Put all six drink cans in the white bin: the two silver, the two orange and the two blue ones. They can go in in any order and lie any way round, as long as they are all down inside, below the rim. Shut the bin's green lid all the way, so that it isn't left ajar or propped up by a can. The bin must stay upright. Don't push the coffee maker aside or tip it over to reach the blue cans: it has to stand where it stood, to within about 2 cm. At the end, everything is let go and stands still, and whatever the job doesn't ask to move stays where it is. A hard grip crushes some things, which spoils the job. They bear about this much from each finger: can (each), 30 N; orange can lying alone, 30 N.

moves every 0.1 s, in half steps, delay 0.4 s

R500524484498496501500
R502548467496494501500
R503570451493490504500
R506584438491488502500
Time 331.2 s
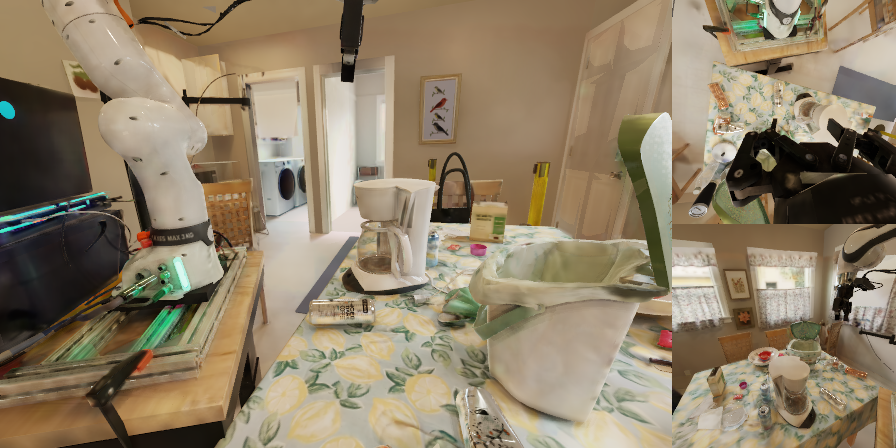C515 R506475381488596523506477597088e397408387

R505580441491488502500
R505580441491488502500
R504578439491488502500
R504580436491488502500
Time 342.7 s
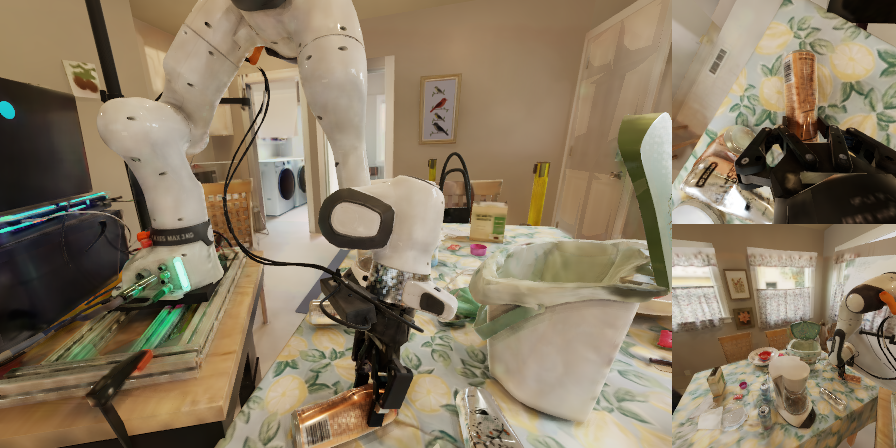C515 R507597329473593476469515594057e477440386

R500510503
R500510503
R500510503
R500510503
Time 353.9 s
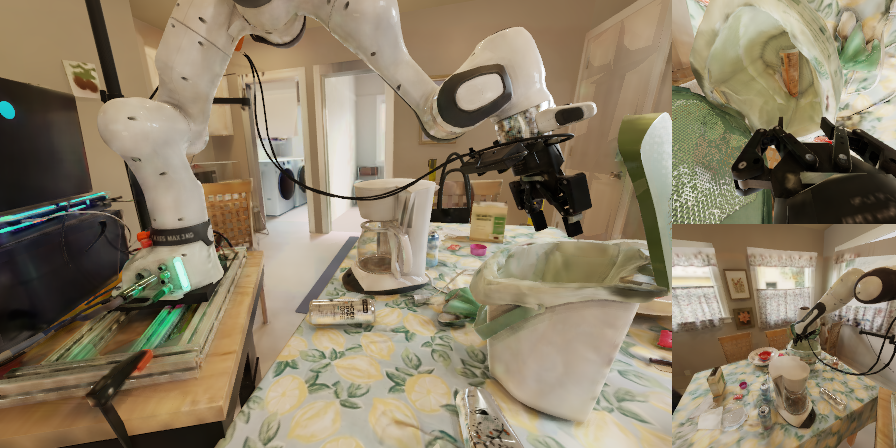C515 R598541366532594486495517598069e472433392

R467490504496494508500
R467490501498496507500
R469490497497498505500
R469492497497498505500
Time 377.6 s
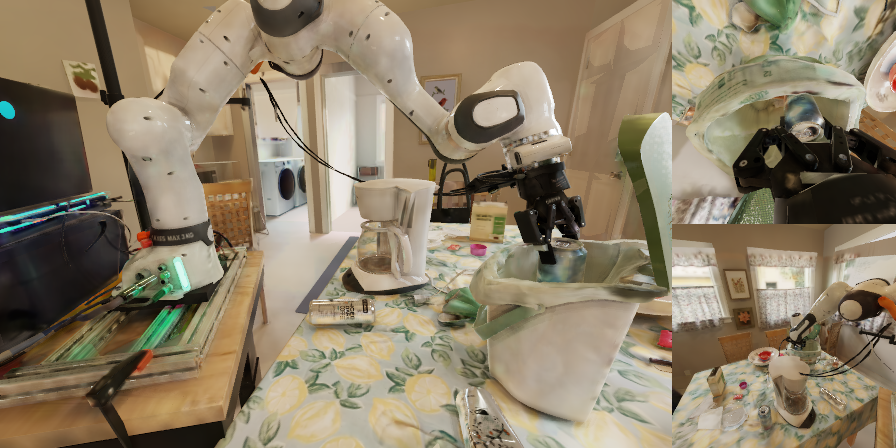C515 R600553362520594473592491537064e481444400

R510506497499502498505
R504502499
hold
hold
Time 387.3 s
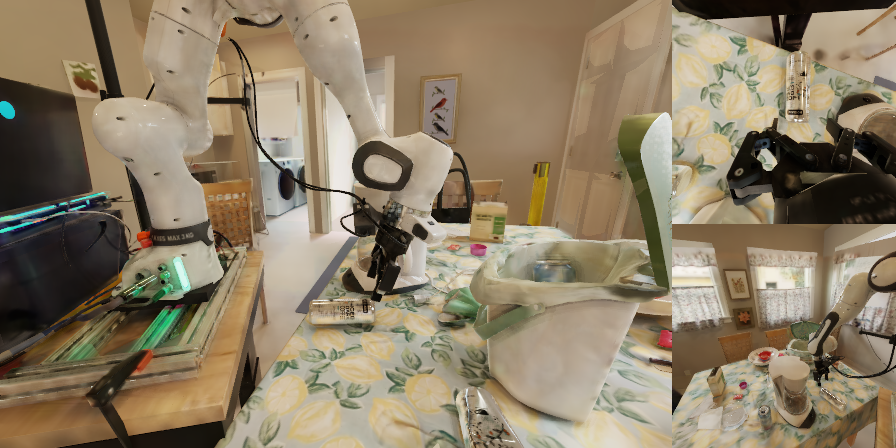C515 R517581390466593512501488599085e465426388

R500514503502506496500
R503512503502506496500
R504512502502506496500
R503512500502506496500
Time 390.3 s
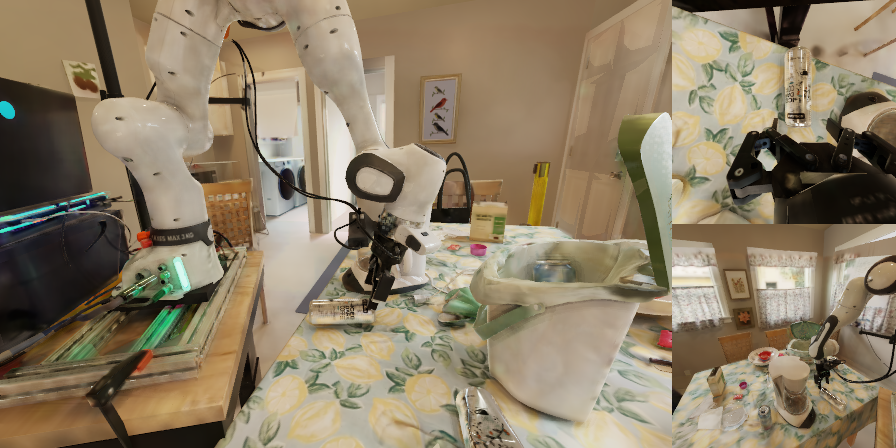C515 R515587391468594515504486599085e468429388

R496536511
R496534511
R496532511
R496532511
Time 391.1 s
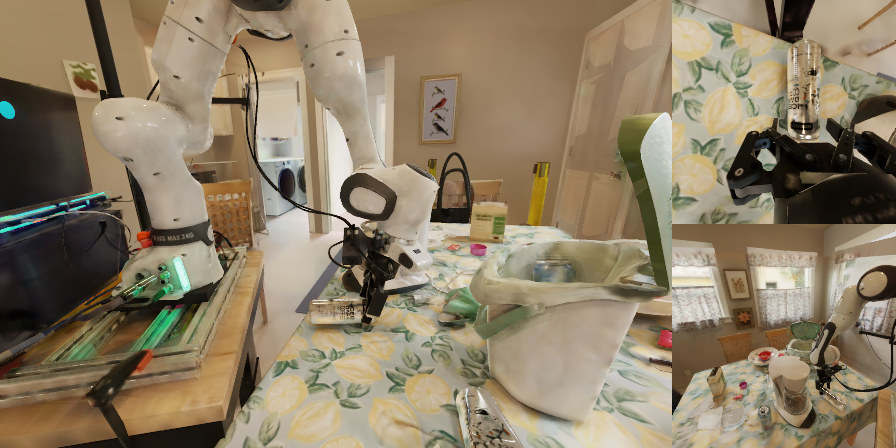C515 R512595391468594514503486599085e472433388

R501512510
R502508509
R501508510500498500470
R501508510500498500470
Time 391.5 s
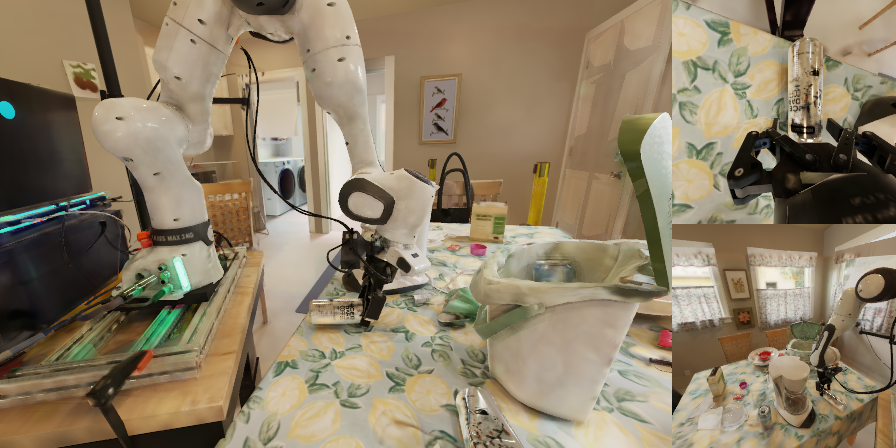C515 R511597391468594514503486599085e473434387

R502508509500498500474
R501508507500500500483
R501508507500500500493
R499508506
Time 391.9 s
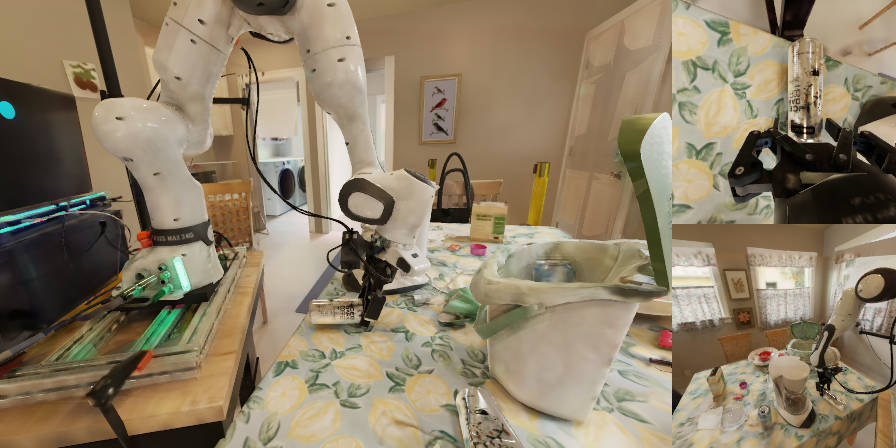C515 R511597392468594514503486599077e473434388

R499508506
R499508506
R499508506
R499508506
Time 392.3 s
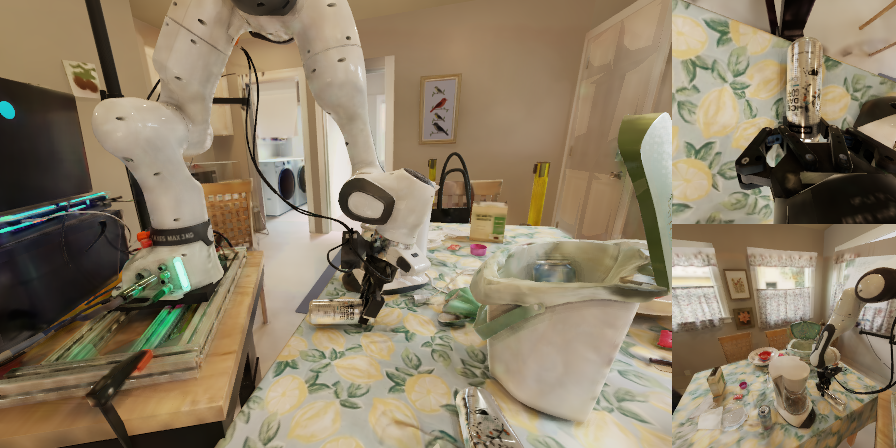C515 R511597392468594514503486599056e473434388

R499508506
R499508506
R499508506
R499508506
R501508504
R501508504
R500508503
R500508503
R500508503
R500508503
R507482499502500499500
R513456497500500497500
R531422490501498492500
R546392480501496486500
R561366470501492479500
R566352463501488476500
R566350458500486474500
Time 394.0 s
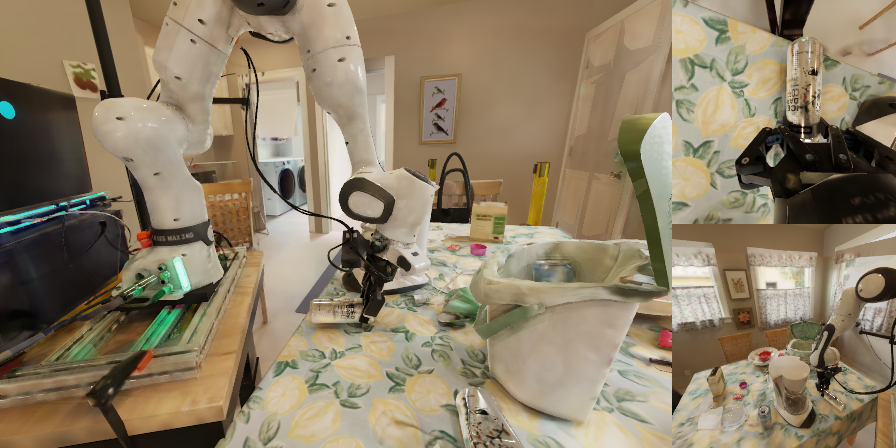C515 R512596392469594514502486599056e472433388

R567354455498484473500
R568360454497484471500
R568366454496482470500
R571368454496482470500
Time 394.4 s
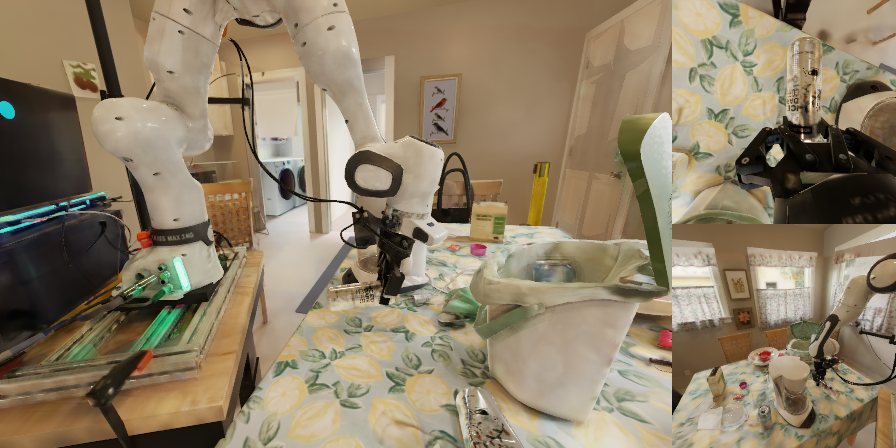C515 R524582390481597513498486599056e465426388

R577368454494482468500
R582366455494482468500
R585364458494484468500
R586366460494484468500
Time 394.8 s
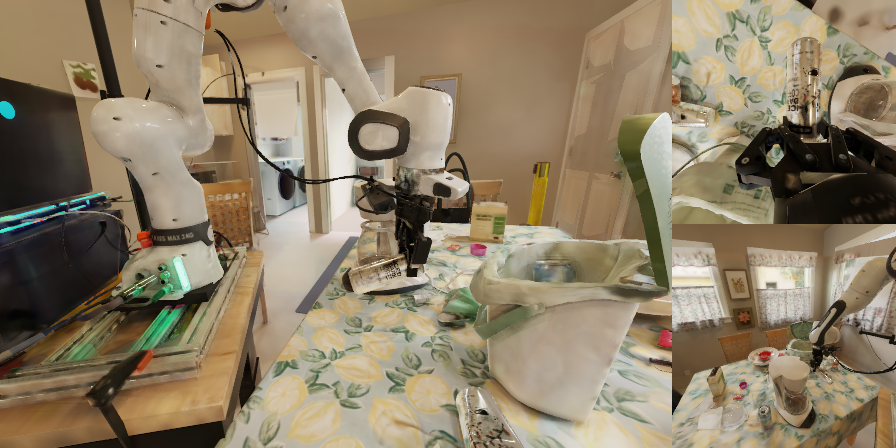C515 R537563384496599512489488599056e455418388

R587368461495486465500
R596376459495486463500
R601382455495486460500
R608392452494486455500
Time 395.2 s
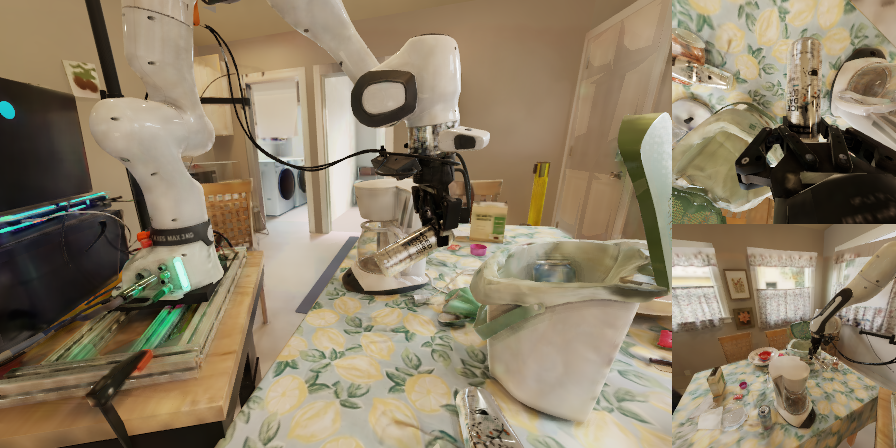C515 R550545379512599509480494598056e447414388

R614402447493488454500
R606422446494490458500
R594442450493492467500
R581460456493492472500
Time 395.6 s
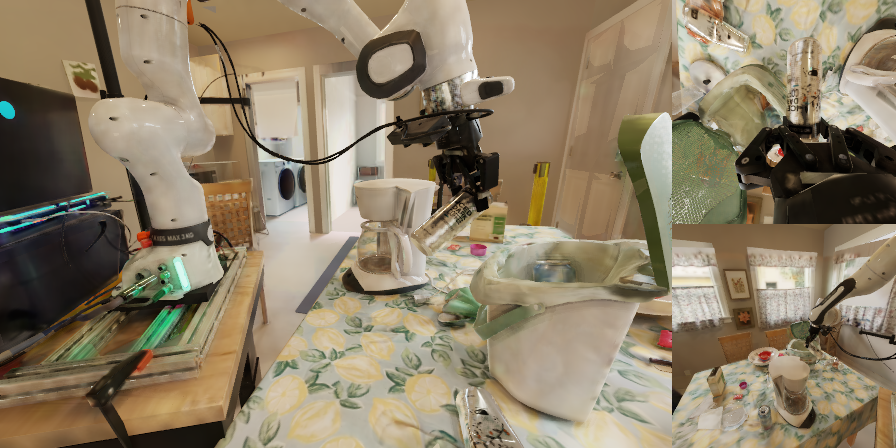C515 R565528374531595507473501596056e443413388

R569472464495494478500
R558482467496494483500
R550488469497496487500
R545492470497496490500
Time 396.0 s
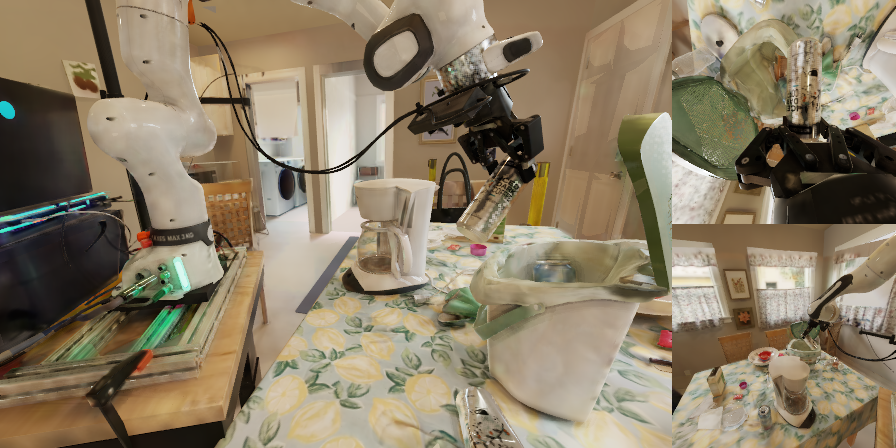C515 R579517367550586506470510595056e445413387

R539492472498496491500
R535492476499496493500
R533490477499498493500
R532490476499498493500
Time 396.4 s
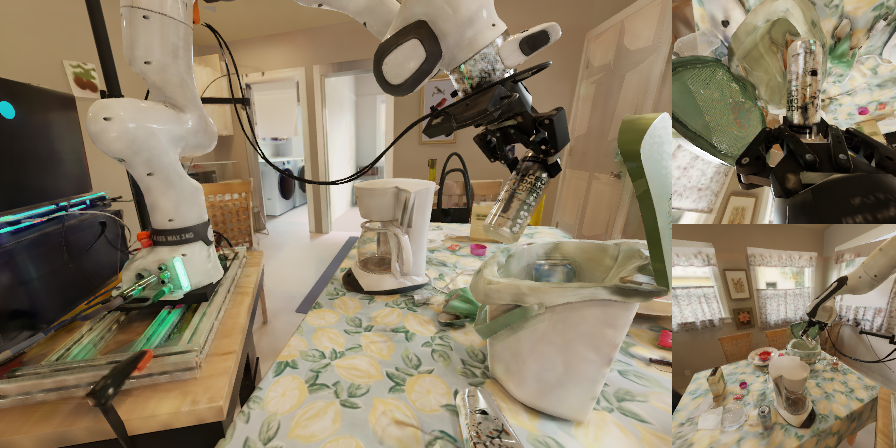C515 R585515364557582505470515594056e448415386

R530490477499498493500
R526490481499496493500
R521488485
R518488487
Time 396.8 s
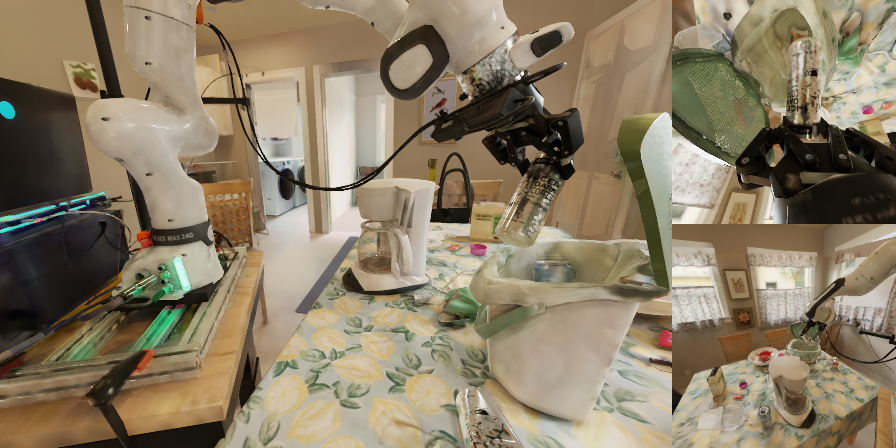C515 R588516362559581505470516594056e451417384

R515486490
R515486490
R512486490
R511490491
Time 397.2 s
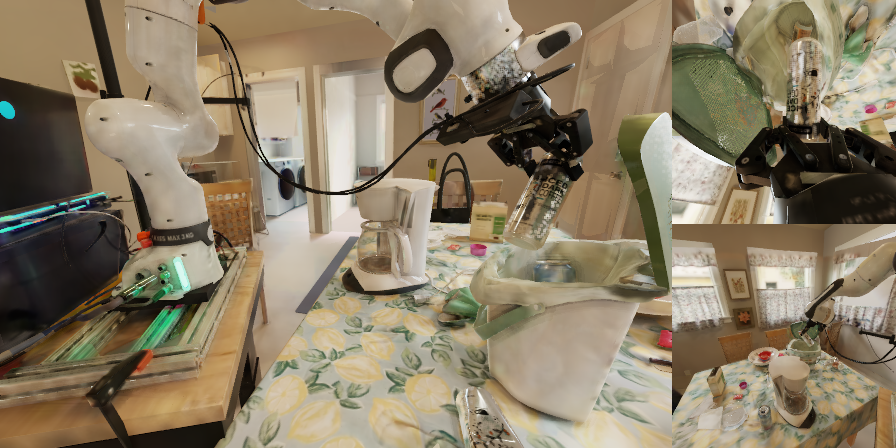C515 R590516360560580505470517594056e452418383

R508494494
R503498497
hold
hold
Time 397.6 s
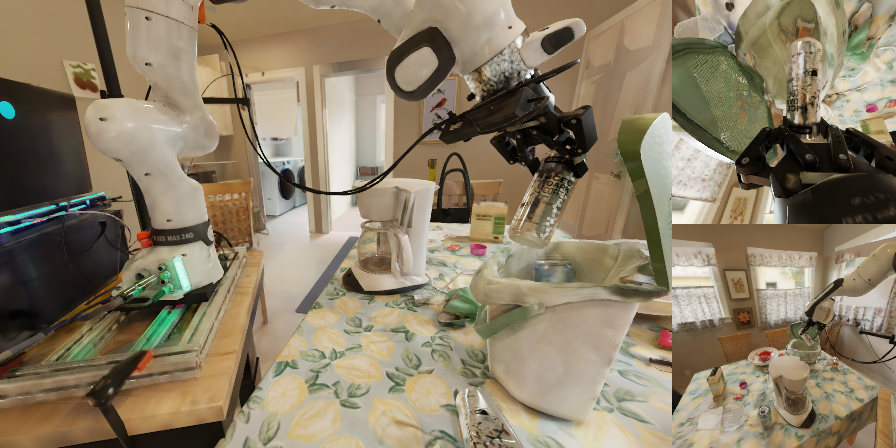C515 R591515360561579505469517594056e453418383

hold
hold
R505526493
R511550485503500503500
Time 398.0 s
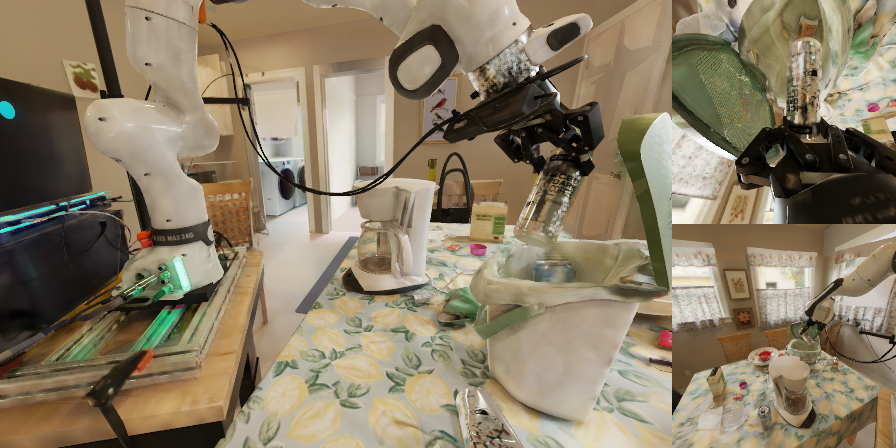C515 R592514359562579505469518593056e453418382

R513578478
R517594473
R516574479
R519572479
R517572480499500498500
R516554484
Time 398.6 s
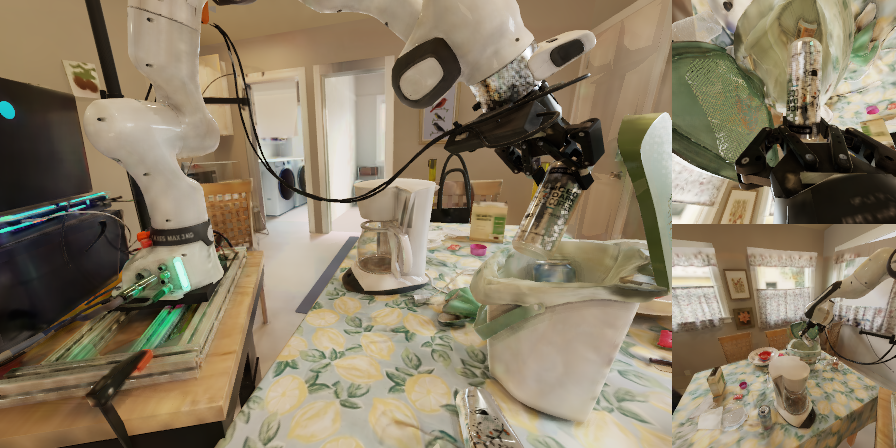C515 R592521358560580507468516594056e456420381

R515564480
R515572480
R513556484
R513560484
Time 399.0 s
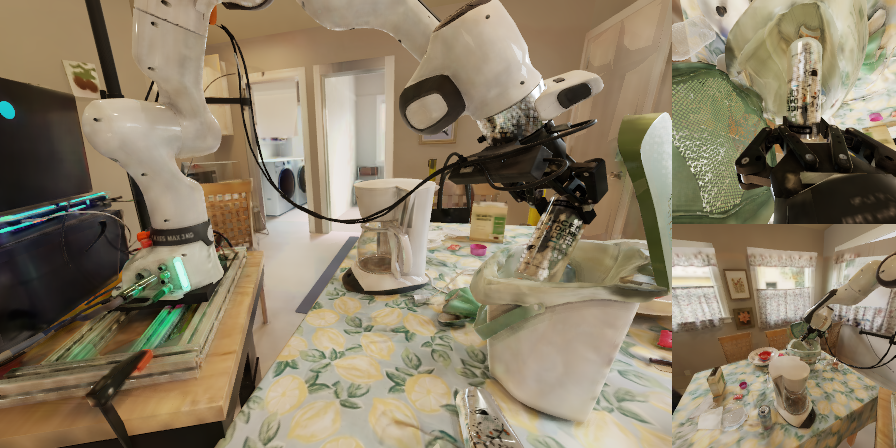C515 R593533355559580508468514594056e462426376

R513560484499502498500
R513560484
R511562485
R510556487
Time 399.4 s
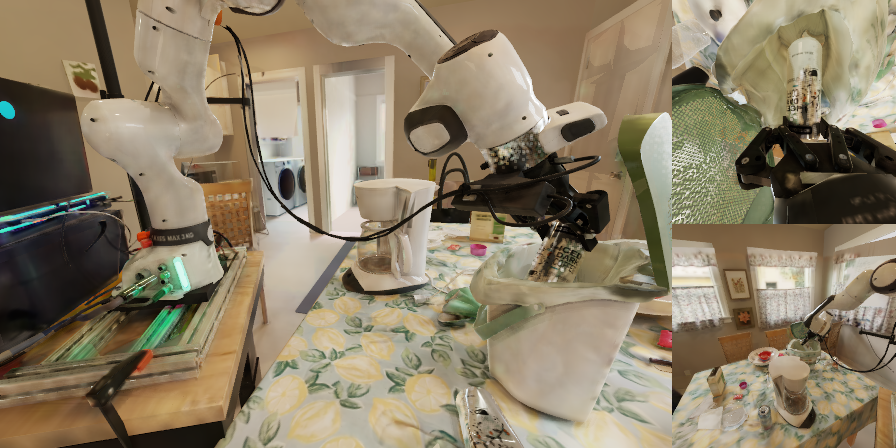C515 R594543353559580509467514593056e466431372

R508550488
R506542492
R505534493
R503528495
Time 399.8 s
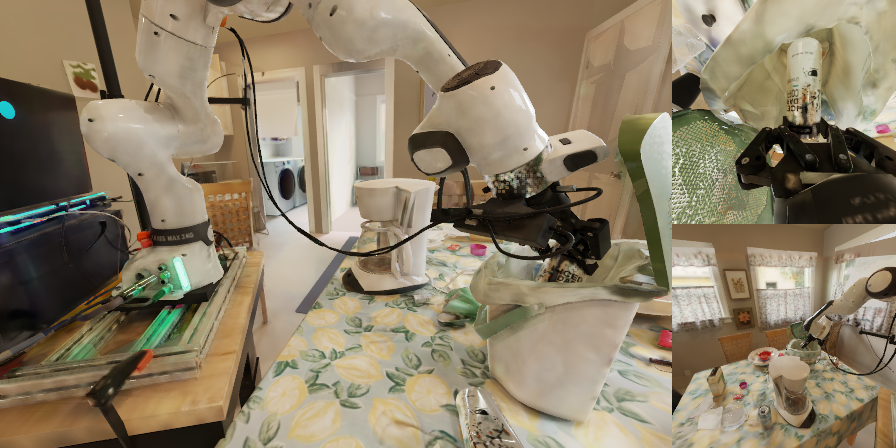C515 R595552351558581509467513594056e470436368

R503524495
R502516496
R503508497
R503504497
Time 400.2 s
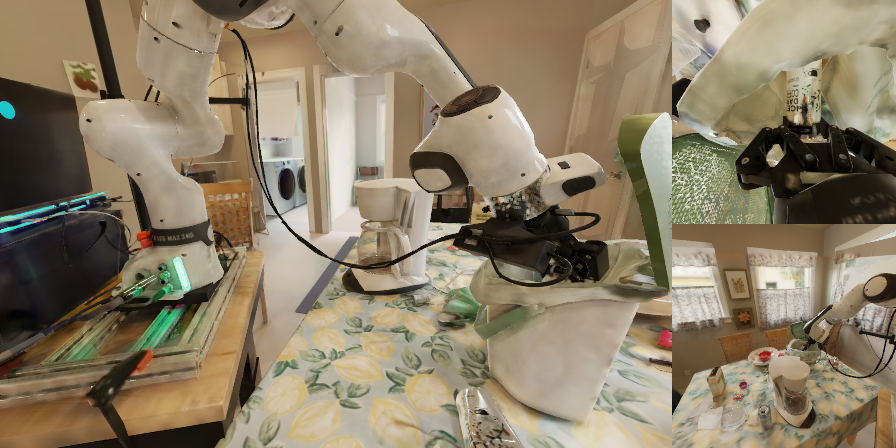C515 R595559350558581509468513594056e472441364

R503500497
R503498497497500497507
R503500497496500498507
R502500499497500500505e503502503
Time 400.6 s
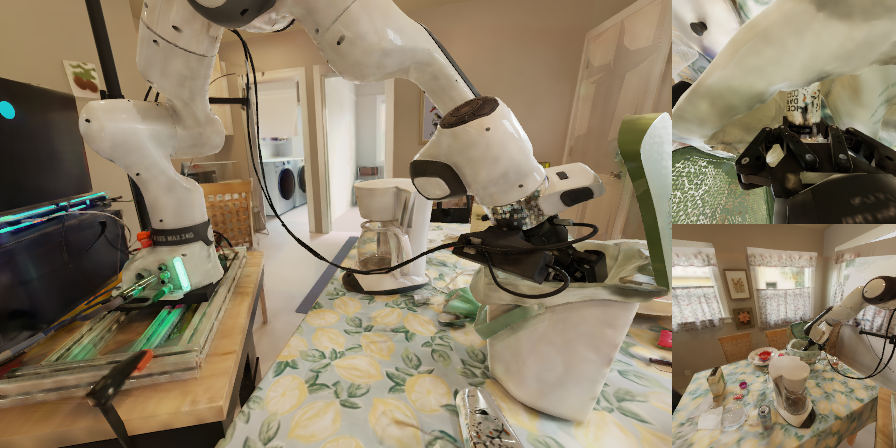C515 R594562350559580509468513594056e472443362

hold
hold
hold
hold
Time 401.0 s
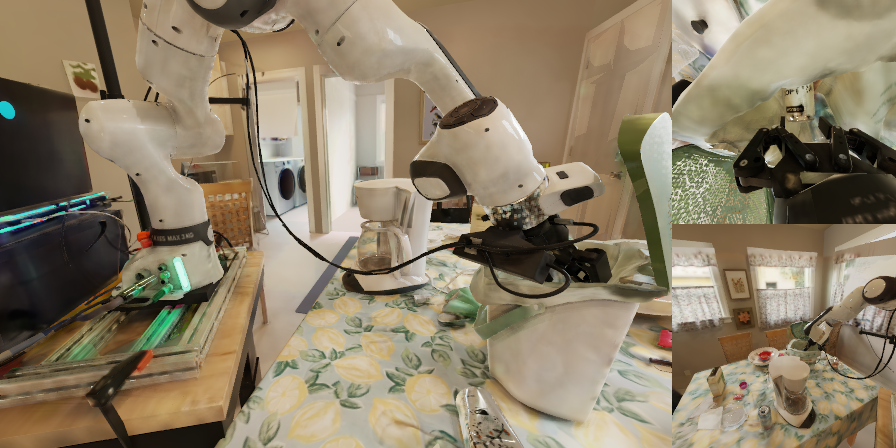C515 R595561350559580509468514594063e472443362

hold
hold
R497502497
R499502496
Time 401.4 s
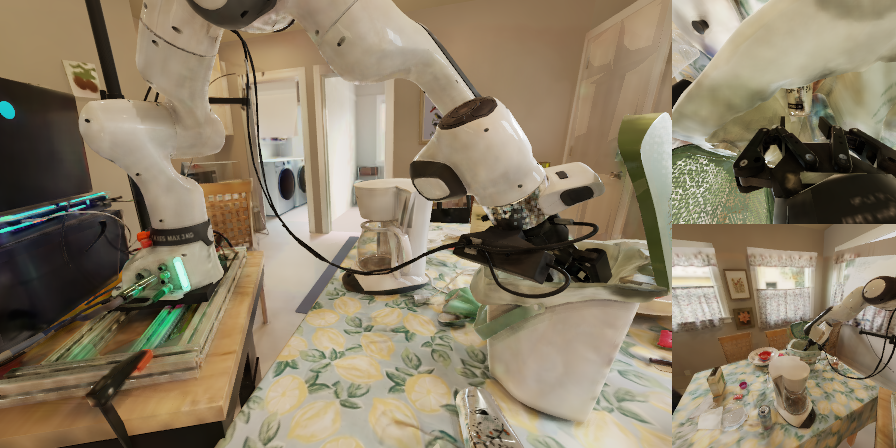C515 R595561350560580508468514594063e472443362

hold
R497482503
R494464508
R490440513501502502506
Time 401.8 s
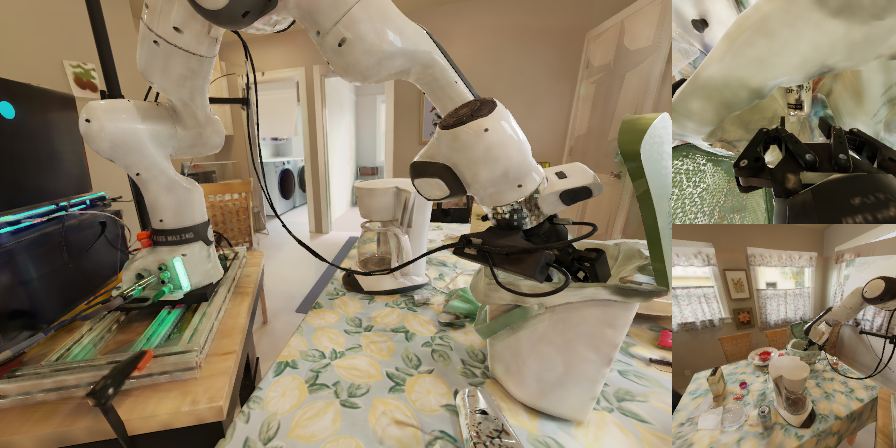C515 R595561350559580508467515593063e473443362

R487420519500502503506
R481406534497504513500
R474400547496506524500
R471412556493510535500
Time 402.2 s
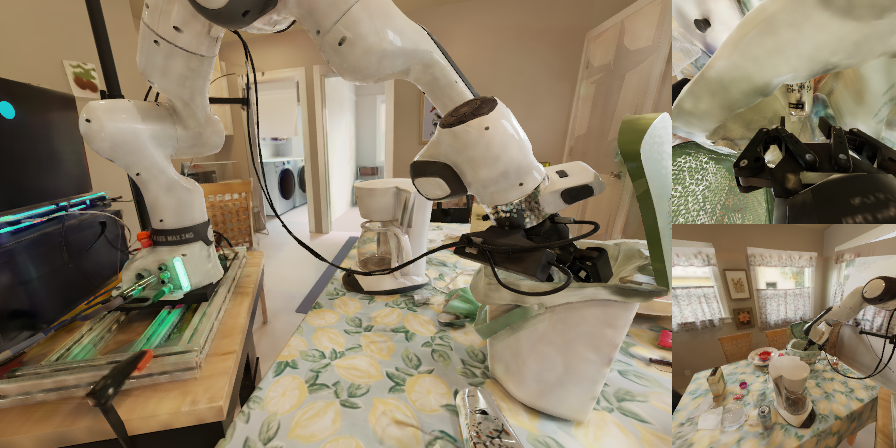C515 R596560350560580507468515593063e473442364

R469424562490512542500
R465450552492514540500
R470476536493514535500
R476492518496512529500
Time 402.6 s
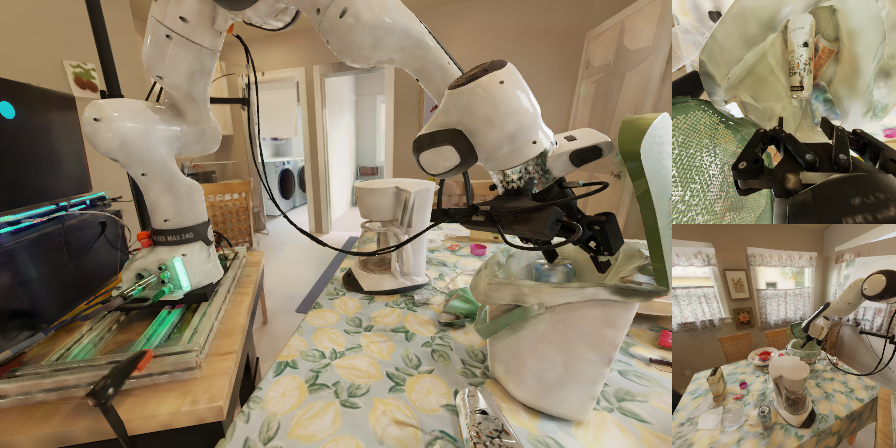C515 R598549352556583504468517593069e471436374

R480502507496510524500
R484506506496510524500
R488508507496510524500
R492508512495510525500
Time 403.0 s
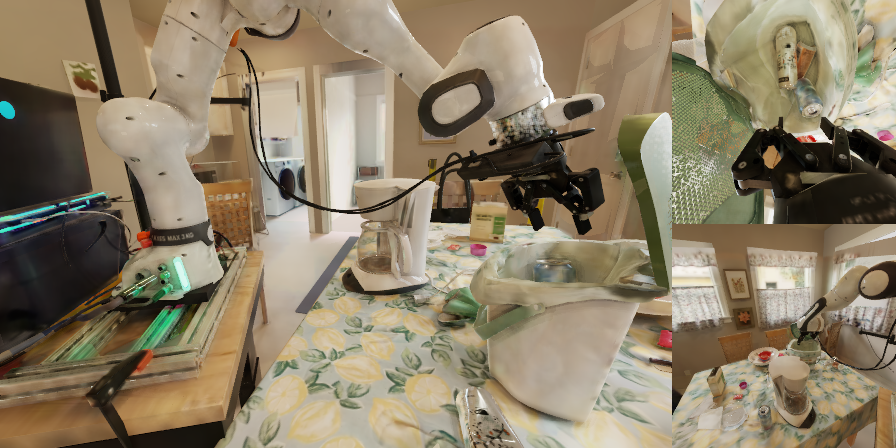C515 R596539362542591496470518594069e469430391

R495510509497508521500
R497512505499506514500
R494514499501504510500
R491516495502504509500
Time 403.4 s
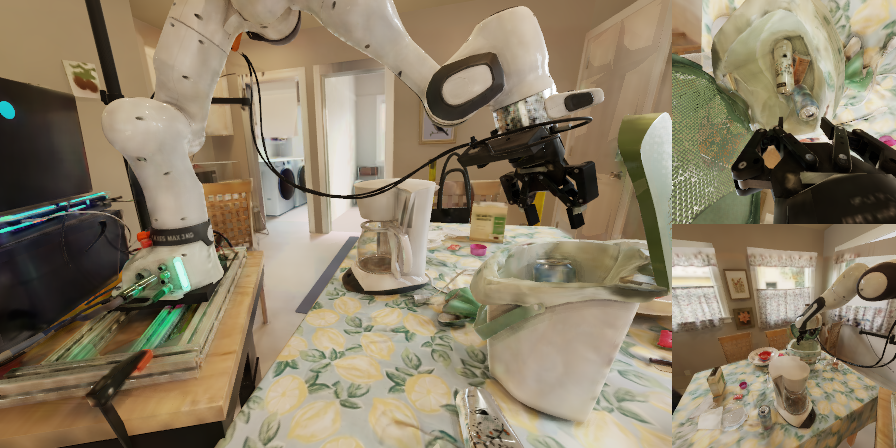C515 R595538363532594491472518594069e470430394

R489514493502504509500
R489512496502504509500
R492510496502502506500
R494506499
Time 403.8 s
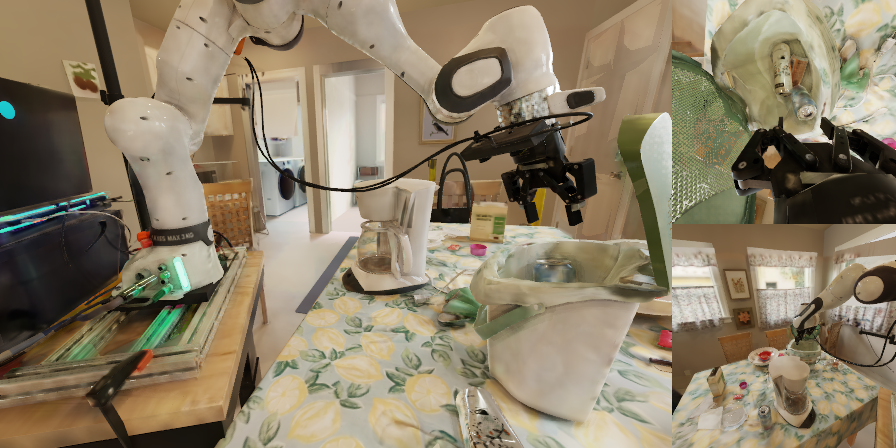C515 R596537365528595489472519594069e471431396

R497504500
hold
hold
hold
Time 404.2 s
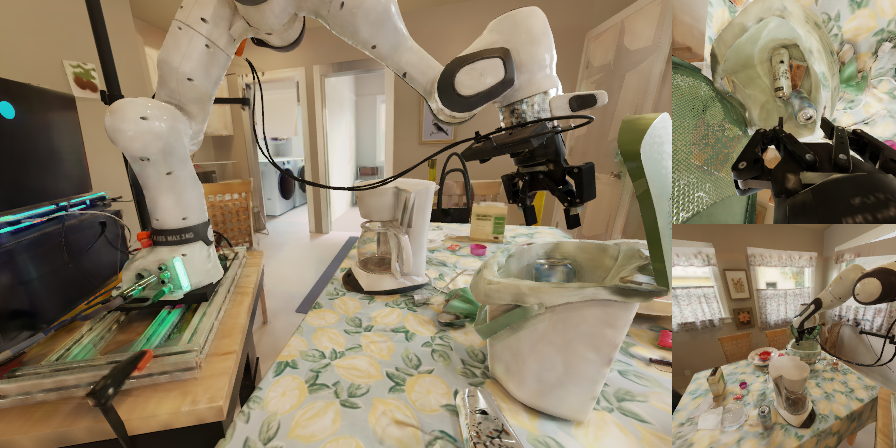C515 R594539364525596489473518595069e471432396

hold
hold
hold
R490494532503504500516
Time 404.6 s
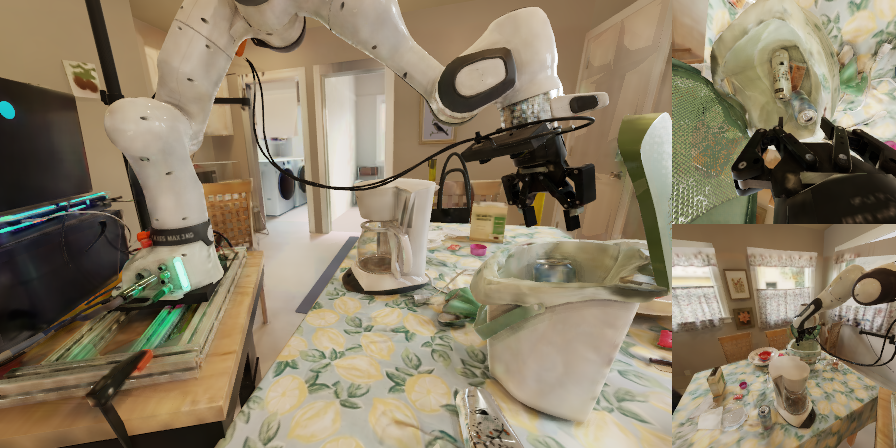C515 R594539364524596489473517595069e472432396

R480488558504508499516
R471480581506512498513
R460474596504514499500
R452470595504514499500
R445468590504516499500
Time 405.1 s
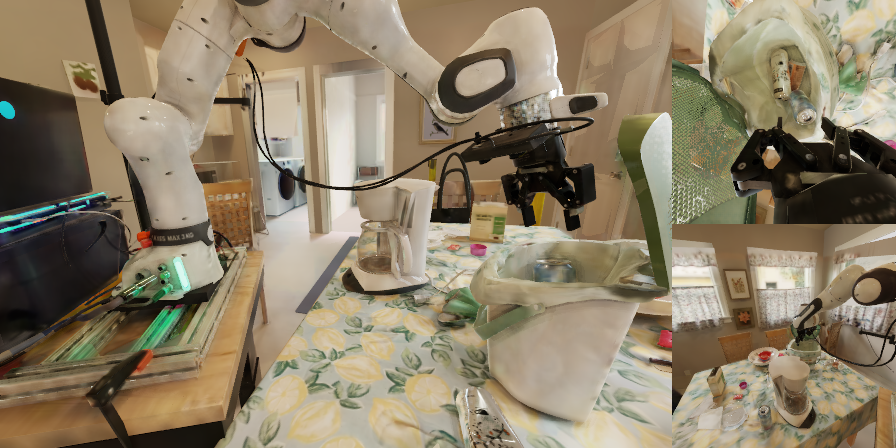C515 R594539365524596490474517595076e471432397

R443468584503516500500
R444468583503516500500
R450476562501514502500
R452476564501514502500
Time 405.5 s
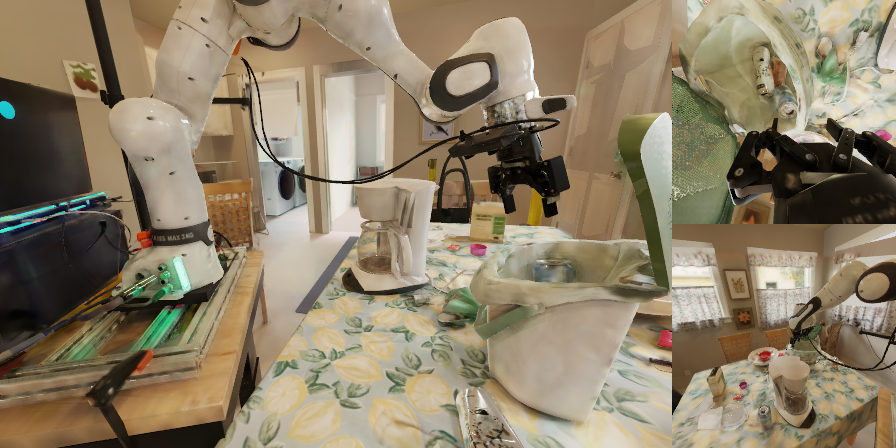C515 R593537379525596491480514597085e469430401

R453476565501514502500
R452474577501516502500
R456478563501512502500
R457476564500514500500
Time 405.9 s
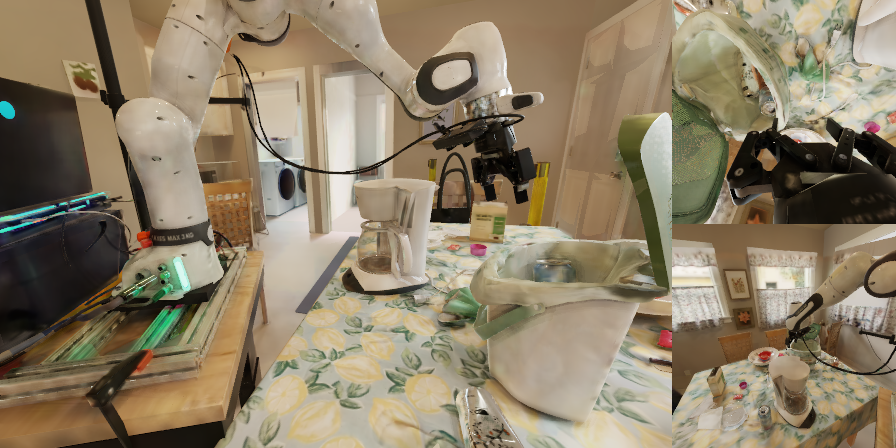C515 R590533392525597491488513598085e464426405

R458476566498514501500
R458474574498516501500
R460478562498512501500
R463478565498514501500
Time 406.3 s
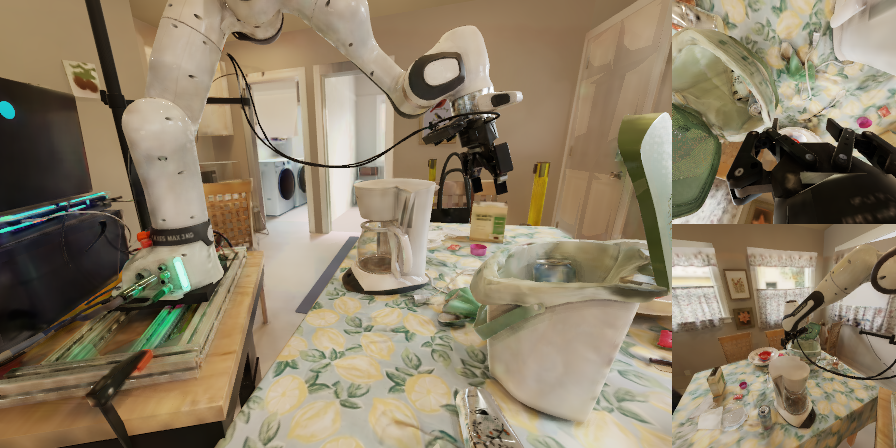C515 R587530404524597490494512599085e461424408

R467476567498516501500
R468474574498516501500
R475476560497512500500
R477474563496514501500
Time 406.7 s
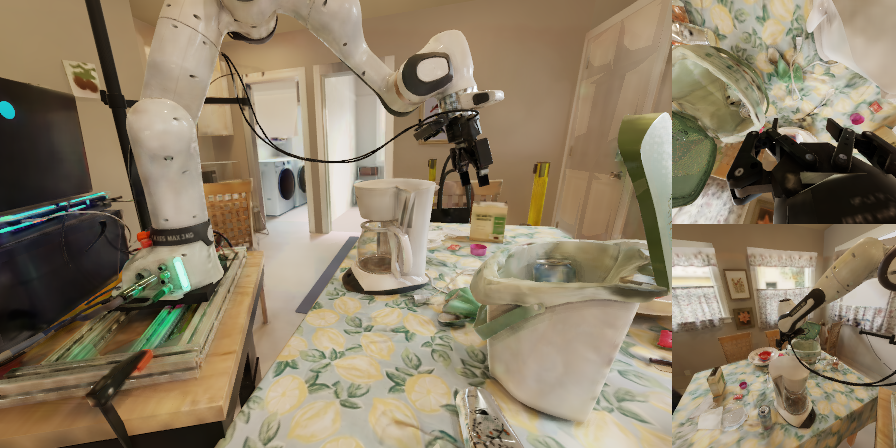C515 R584528415523597488501512599085e458423411

R478476568494516499500
R479474578494516499500
R483480564494512499500
R484482565494514499500
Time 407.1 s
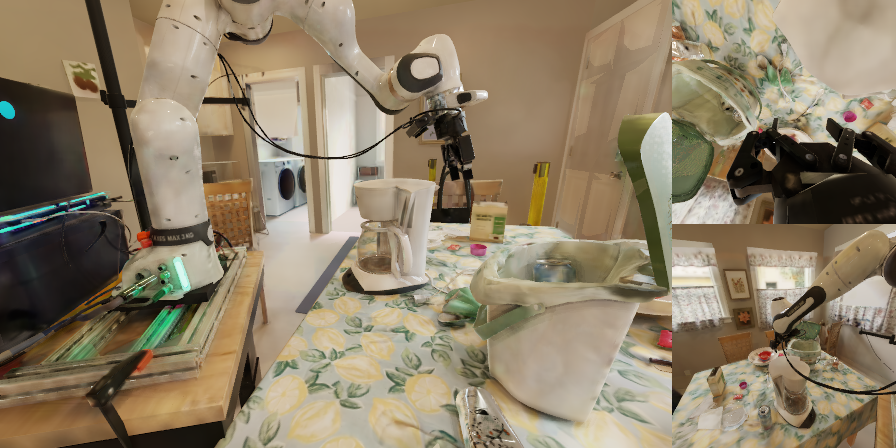C515 R581525427521597486508512599085e456422415

R488486567492516499500
R489486577492516499500
R494490565492512499500
R494494570492514496500
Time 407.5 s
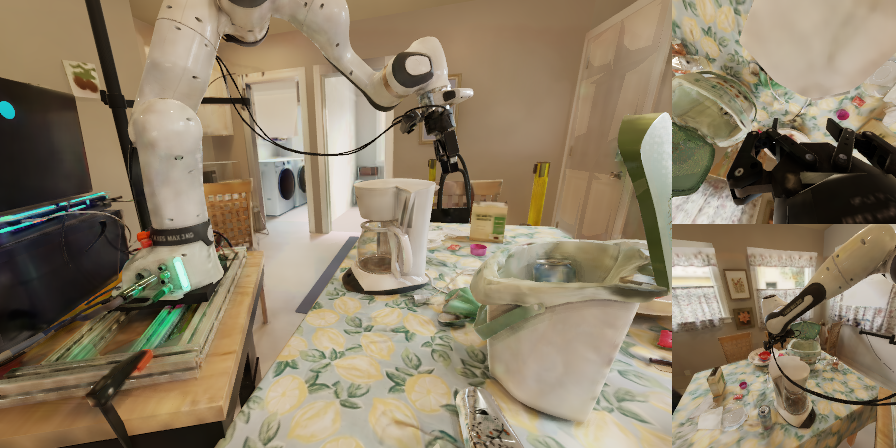C515 R578522438520597484515513598085e454422418

R492494572491516495500
R488494583489518496500
R491496567489512496500
R489498571491512495500
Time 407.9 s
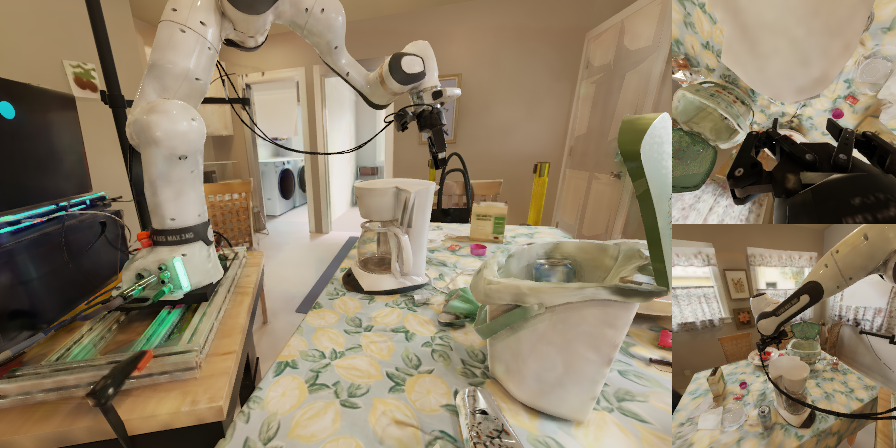C515 R576519449519596481522515596085e454424422

R486502574489514493500
R483504582490518491500
R487504568491514492500
R479512569490512488500
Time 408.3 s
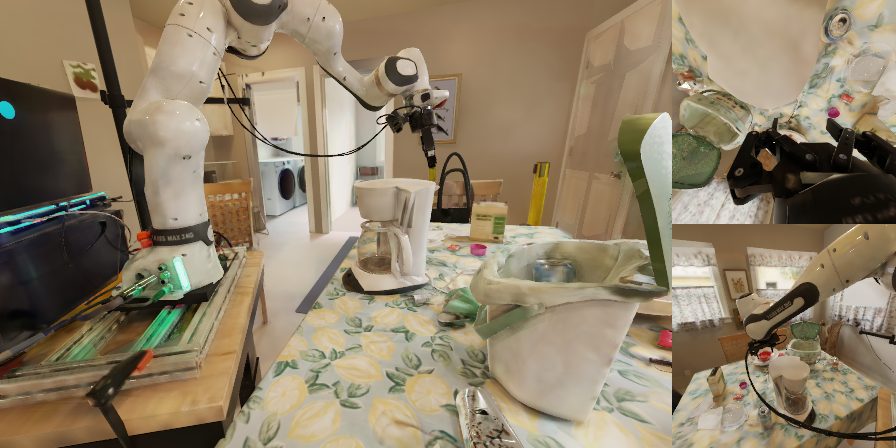C515 R573518461519595476529518594085e454427428

R475520567488514486500
R466526572489516483500
R472520557490512488500
R466530549492510484500
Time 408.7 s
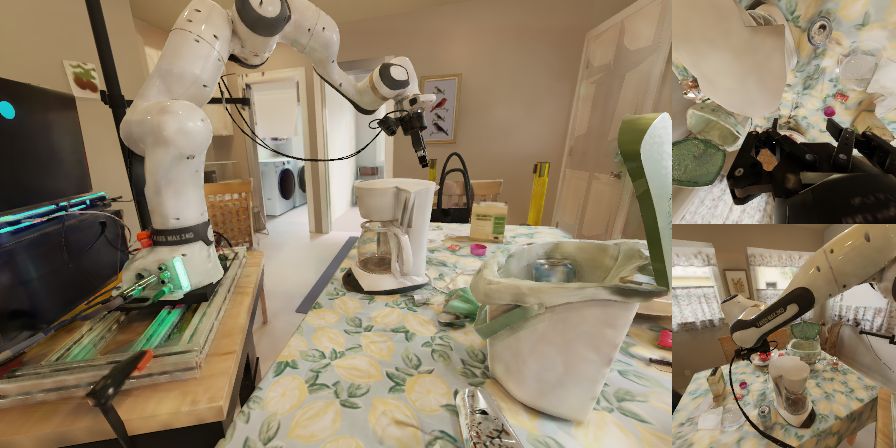C515 R570519472521594472537519591085e454430434

R462536542492510481500
R452546542491510476500
R458542535493508480500
R453552528495506478500
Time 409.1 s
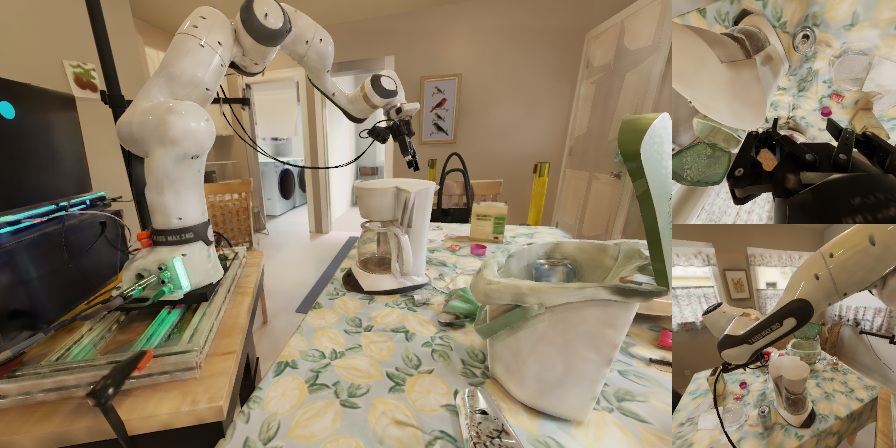C515 R565523483524591467545520587085e452433439

R453558521498504476500
R446566516500504474500
R452556508499502480500
R449560504499500480500
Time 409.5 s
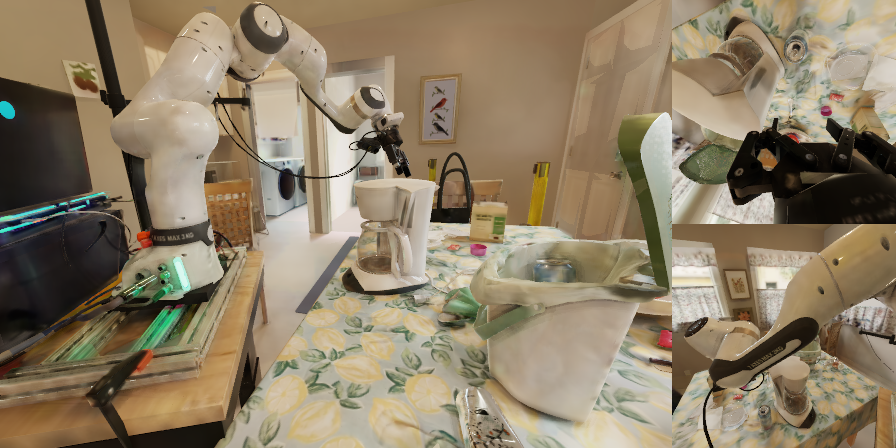C515 R559528490531587461552519583085e448435444

R449564501501500479500
R445572499501500476500
R452560496502498480500
R452566493500498482500
